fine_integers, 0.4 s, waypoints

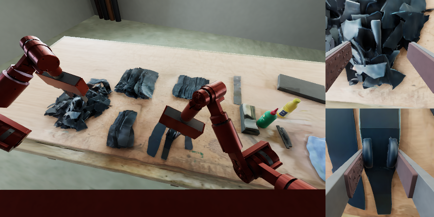R 432 -46 27, 13 22 -97, -35 -90 -26, 36. L 578 398 124, 24 11 -96, -27 -95 -17, 67. Base. Head 0 52. Camera 113 -2 616, 63 0 -78, 0 -100 0
43220,-4619,2673,-28401,5383,-1333,3633,57795,39848,12409,-29477,4365,-3404,6748,0,0,0,-2,9011

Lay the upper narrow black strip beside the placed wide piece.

43525,-3575,2125,-28392,5334,-1341,4910,57795,39846,12409,-29468,4355,-3405,6669,-7,2,2,-1,8986
